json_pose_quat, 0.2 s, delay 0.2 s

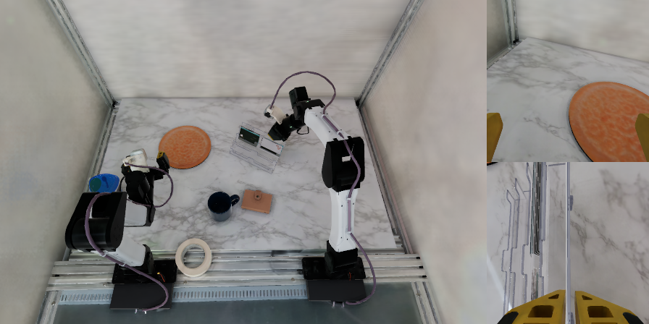R 488 -127 102, 20 54 -82, 85 -51 -14, 5. L 370 330 128, 97 15 -17, 18 -97 14, 93. Camera -160 16 970, 51 -3 -86, -2 -100 2
{"right": {"position": [0.488, -0.127, 0.102], "rotation": [0.203, -0.840, -0.449, -0.225], "gripper": 0.005}, "left": {"position": [0.370, 0.330, 0.128], "rotation": [0.003, -0.755, -0.115, -0.645], "gripper": 0.093}}

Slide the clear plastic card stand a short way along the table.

{"right": {"position": [0.487, -0.116, 0.107], "gripper": 0.000}}
